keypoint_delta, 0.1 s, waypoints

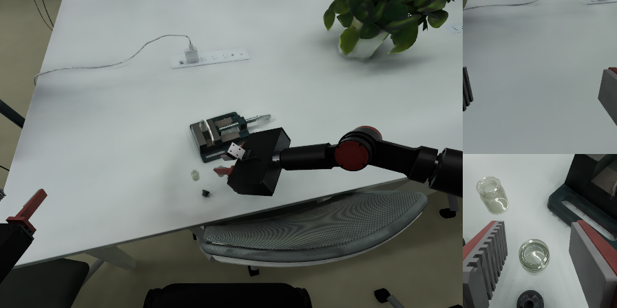R -9 479 255, -69 66 28, 39 1 92, 34. L -387 399 139, 0 37 93, 100 1 -1, 70. Camera 533, 2 86 51, 100 -2 0

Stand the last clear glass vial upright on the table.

R484462513508504517512505505 L500500500500500500500500500
